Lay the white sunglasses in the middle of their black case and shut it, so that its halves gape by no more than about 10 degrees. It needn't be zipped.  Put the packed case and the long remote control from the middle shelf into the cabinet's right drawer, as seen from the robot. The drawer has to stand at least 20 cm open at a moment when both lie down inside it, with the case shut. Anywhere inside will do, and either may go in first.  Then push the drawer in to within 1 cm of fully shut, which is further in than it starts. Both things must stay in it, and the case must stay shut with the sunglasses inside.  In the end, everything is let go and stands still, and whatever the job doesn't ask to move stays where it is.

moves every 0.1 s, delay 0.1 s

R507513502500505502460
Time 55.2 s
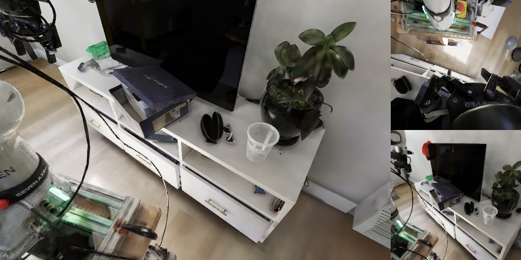C546 R389572384482597486404485522087e390481276

R514526503499509504460
R521538505499514506460
R517533505499512506460
R517534506499513506466
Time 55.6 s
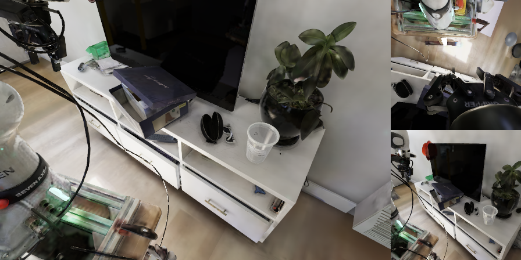C546 R392577385479597487405484527066e390480278

R517535507499513507475
R520539508499515507483
R517531506499512506492
R518533506499512507500
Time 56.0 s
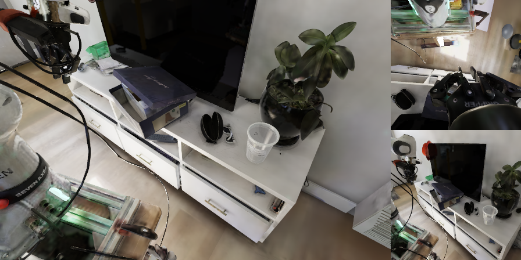C546 R398589386472595489412479542032e391476285

R519535507500513507500
R521540508500514508500
R517533506500511506500
R519534506499511506500
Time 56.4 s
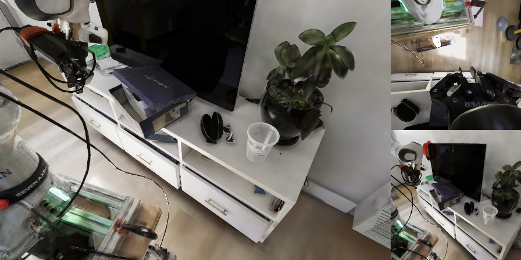C546 R404598387465593493419474553032e394473294

R520536507499512506500
R523540508499514507500
R519533506499511506500
R521536506499511506500
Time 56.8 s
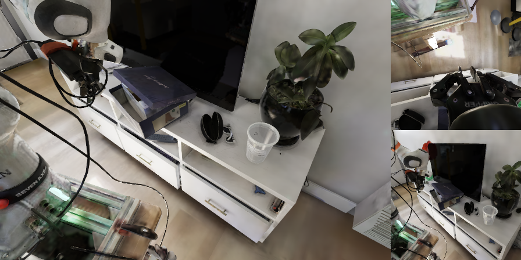C546 R409608388459591497429470563032e398471306

R523537509499512506500
R526540511499514507500
R522533510499511505500
R524536510499511505500
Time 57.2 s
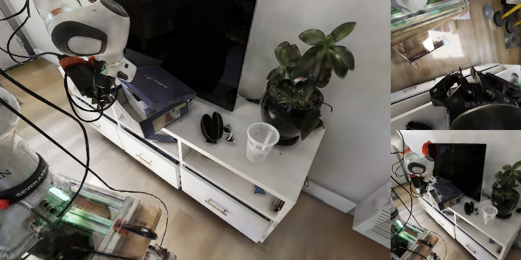C546 R414618389454589502440466572032e403471319

R525539511499512505500
R527543511499514506500
R524536509499510504500
R527538508498511504500
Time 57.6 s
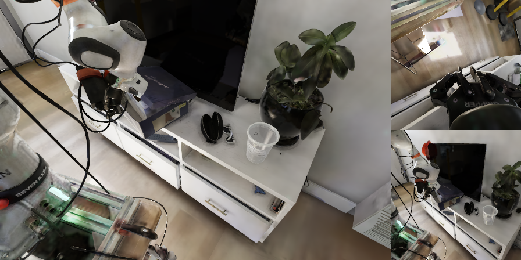C546 R418626391450586508450464579032e408473331

R528540508499512503500
R531543509499514504500
R525534506499510503500
R527536505499511502500
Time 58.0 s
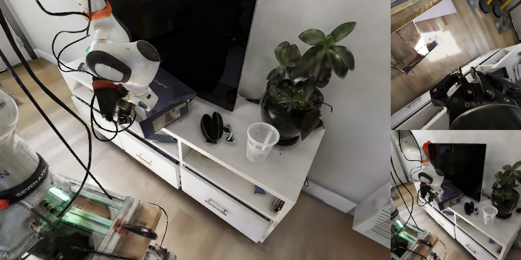C546 R424636392447584513462464585032e413479345

R528537505499512502500
R530539506500514501500
R534542504500515500500
R535543502499516499500
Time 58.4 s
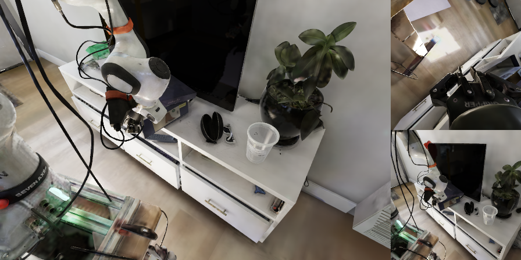C546 R433647392449584519476465590032e420486356

R535543501499516498500
R537543499498516496500
R538542498498516495500
R538540497498515494500
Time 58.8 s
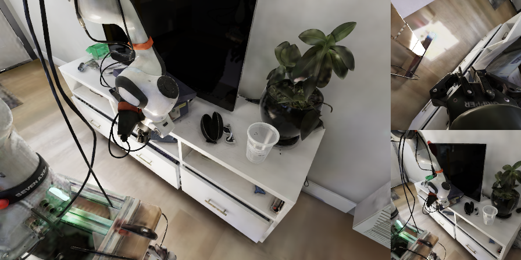C546 R442658391454585526491467594032e427495364

R539539496497515493500
R540539495497515492500
R539538495497515491500
R539538494497515491500
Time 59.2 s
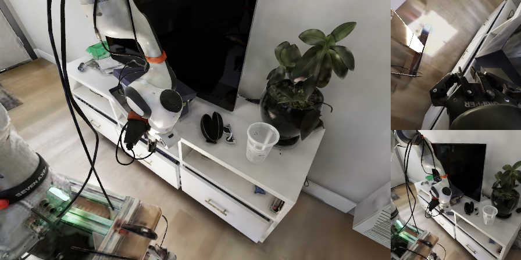C546 R453669388464588529505470595032e433503368

R539538493497516491500
R539538493497516491500
R540538492497516491500
R541539492496516491500
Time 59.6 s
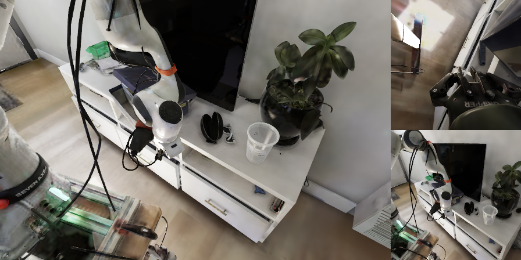C546 R463678386476592532518472594032e437511372

R540538492496515491500
R541539492496515491500
R541539491496515491500
R541539491496515491500
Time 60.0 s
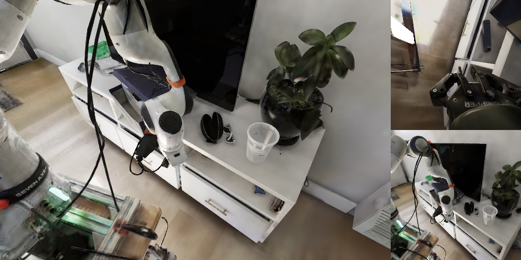C546 R473688383488594531532473591032e441520375

R542539490496515491500
R543539489495515491500
R541536489495515491500
R533528492496511493500
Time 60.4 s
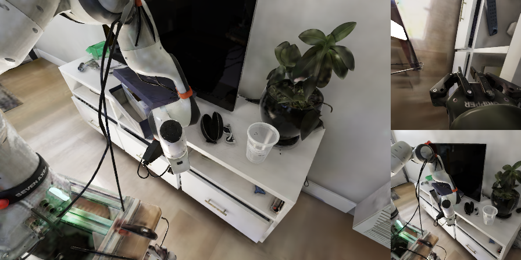C546 R483697380500596529544474586032e444531377

R529525493497509493500
R526521494497508494500
R525518494497508494500
R522516494497507495500
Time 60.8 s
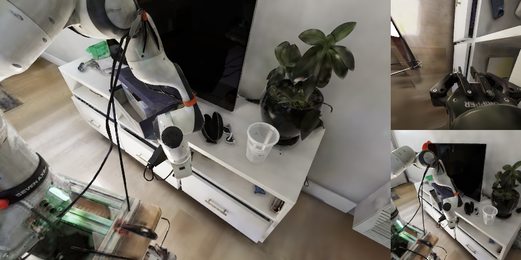C546 R490704378508596527551473582032e445539378

R519514495497506495500
R517512496497505496500
R515510496497505496500
R514509496497504497500
